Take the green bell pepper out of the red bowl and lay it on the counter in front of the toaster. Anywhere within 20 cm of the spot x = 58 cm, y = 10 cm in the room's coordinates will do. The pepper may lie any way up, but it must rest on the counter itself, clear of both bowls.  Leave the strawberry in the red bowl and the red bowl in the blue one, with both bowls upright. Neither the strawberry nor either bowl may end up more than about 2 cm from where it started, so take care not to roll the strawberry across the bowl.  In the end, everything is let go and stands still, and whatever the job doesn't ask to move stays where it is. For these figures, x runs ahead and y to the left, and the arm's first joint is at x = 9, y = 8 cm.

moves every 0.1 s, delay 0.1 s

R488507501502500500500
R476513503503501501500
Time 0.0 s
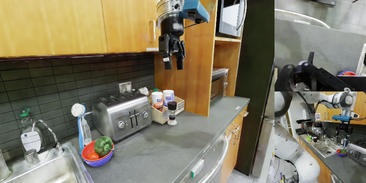C514 R535515357503598482434489426087e614450281

R464520504505501501500
R456525504505502501500
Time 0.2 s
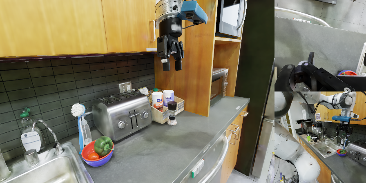C514 R532516357503599484434490425087e613449282

R453527504505502501500
R465520503504502501500
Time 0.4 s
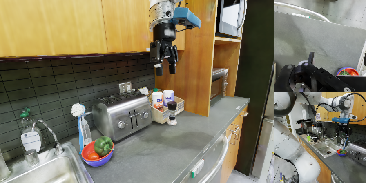C514 R526520358503599487434492425087e610449283

R465519504504502502500
R464519505505503502500
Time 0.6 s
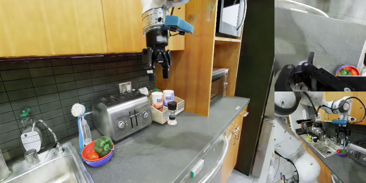C514 R521524359503599489434493425087e608448285

R459522505506503502500
R468517503504502502500
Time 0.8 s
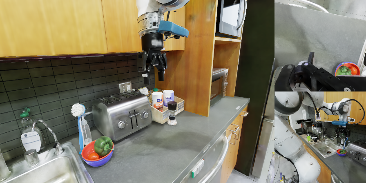C514 R516526359502600491434494425087e605448287

R467520503504502501500
R465521506505502501500
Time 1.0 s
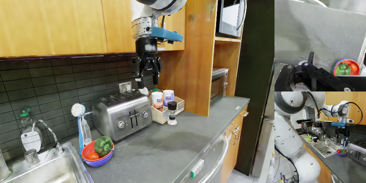C514 R511529360501600493433495426087e603447289

R459523507506502502500
R468517506505502501500
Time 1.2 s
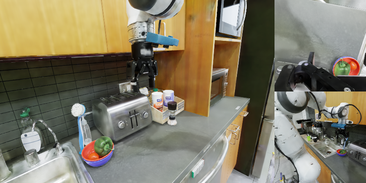C514 R507532360500600494433496426087e600447291

R467518507506502500500
R465519509506502500500
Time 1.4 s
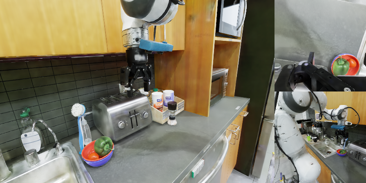C514 R502536360499600496433497426087e598447293

R459521510507502501500
R467516508506502501500
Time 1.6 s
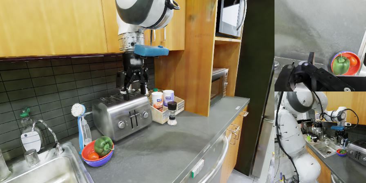C514 R498539361499600499432498427087e595447295

R466518509506502501500
R463519510506502501500
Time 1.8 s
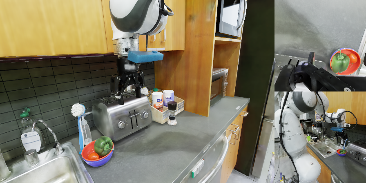C514 R493542361499600501432500427087e592447297

R459522511507502501500
R467517509505501500500
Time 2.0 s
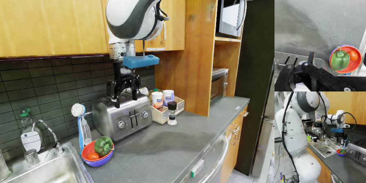C514 R489545362498600503431501427087e589447299

R465520509505501501500
R463522510506502501500
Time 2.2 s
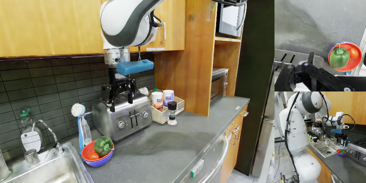C514 R484549363498600506431503428087e585448302

R459525511507502501500
R467519508505502501500
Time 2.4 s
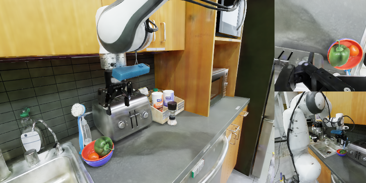C514 R480552364498600508431504428087e582449304

R465522508505501501500
R464524510505501502500
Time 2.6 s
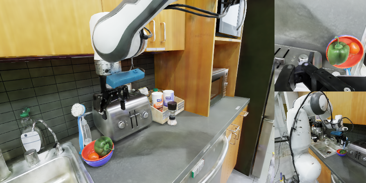C514 R476556365498599510430506428087e578450307

R460528512506502502500
R468521509505502502500
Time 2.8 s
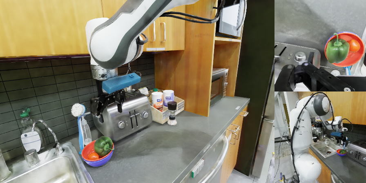C514 R472559366498599513430507429087e575452310

R468525509505502502500
R468527511506502502500
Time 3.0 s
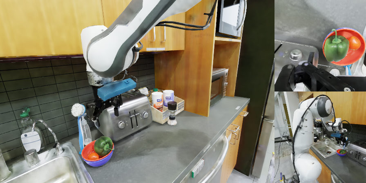C514 R468564367497599515430508429087e571453312

R467529512506501502500
R472524510505501501500
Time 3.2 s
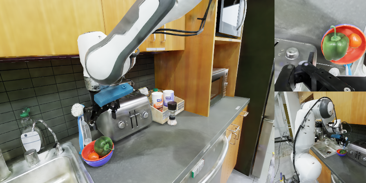C514 R464567368497598517429510430087e568455315

R476524510504501501500
R481521511504502502500
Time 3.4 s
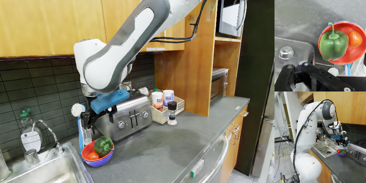C514 R461572368497598519429511430087e564457317

R484518512505502502500
R487516511504501502500
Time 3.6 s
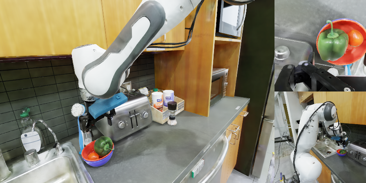C514 R459575369497598520429511431087e562459318

R488512509504501501500
R489510508504501501500
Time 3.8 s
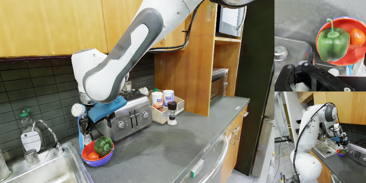C514 R458578370496598521429512431087e560460319

R490508508504501502500
R490507507503501502500
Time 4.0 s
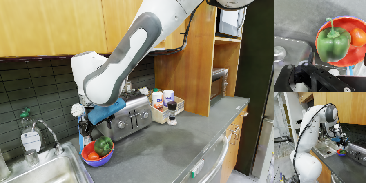C514 R458580371497598522429513431087e559461320

R491507507503501502500
R491507507503501501500
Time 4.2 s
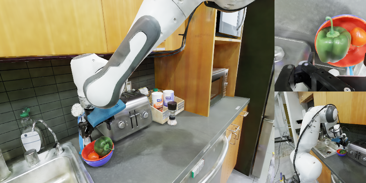C514 R457581371496597522428513431087e558462320

R492504507503501501500
R493502506
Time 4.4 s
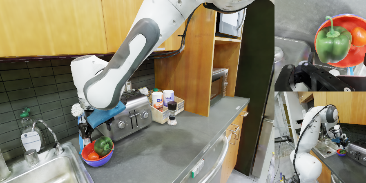C514 R457583371496597523428513432087e557462321

R493500505
R494498505
